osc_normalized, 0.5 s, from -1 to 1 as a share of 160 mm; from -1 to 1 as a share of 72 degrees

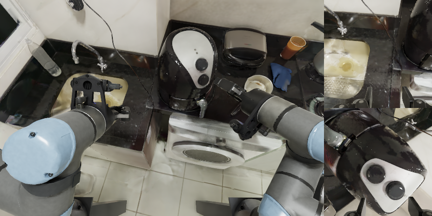R 412 -203 307, 78 40 -48, 2 75 66, 62. L 326 143 308, 61 -5 -79, -7 -100 0, 46. Camera 89 -4 773, 45 0 -89, 0 -100 0

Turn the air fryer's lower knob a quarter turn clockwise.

done
